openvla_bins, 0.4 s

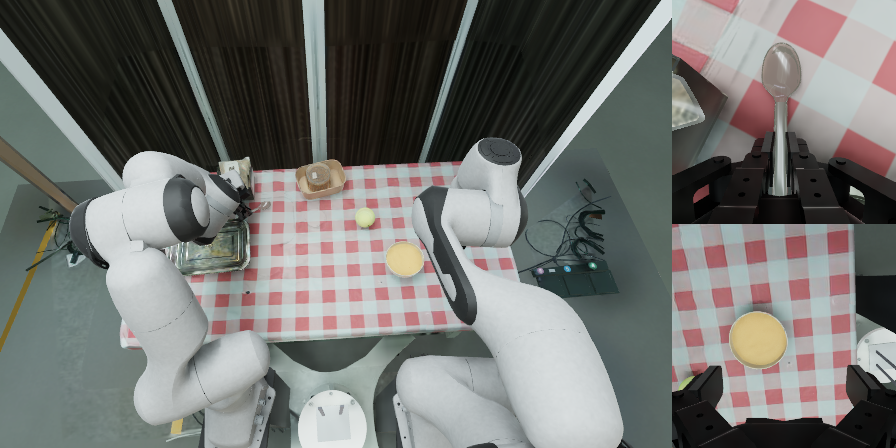R 260 29 935, -2 46 89, -5 89 -46, 85. L -297 -44 1314, 31 25 92, 50 78 -38, 8. Camera 1160, 0 -48 -88

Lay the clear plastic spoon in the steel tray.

128 128 128 128 128 128 255 127 120 126 140 122 131 1
